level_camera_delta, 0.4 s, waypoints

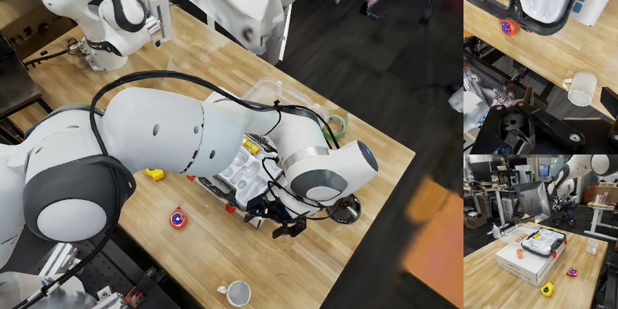R 77 785 184, -54 81 -21, 82 46 -34, 89. Camera 1001, 1 89 45, 100 -1 0

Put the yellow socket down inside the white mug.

R505482557540479496495
